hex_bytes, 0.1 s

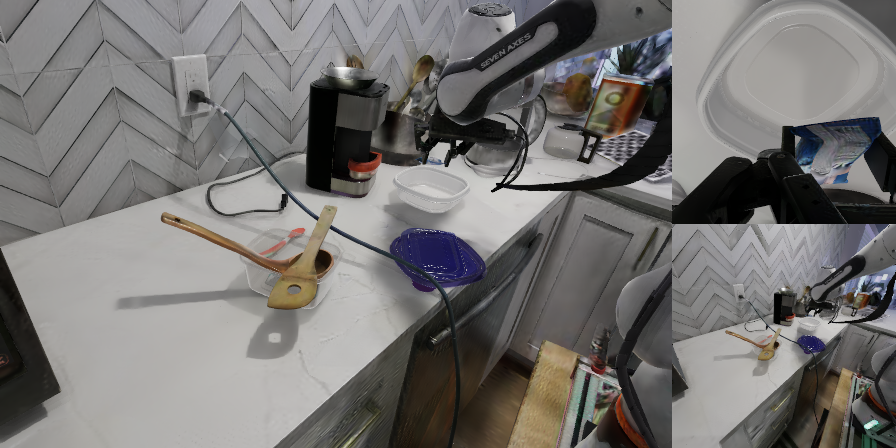R 253 347 881, 0 93 38, -100 -3 5, 47. Camera 465, 3 52 85, 100 -7 0

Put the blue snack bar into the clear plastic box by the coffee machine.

800800800800800800EB3
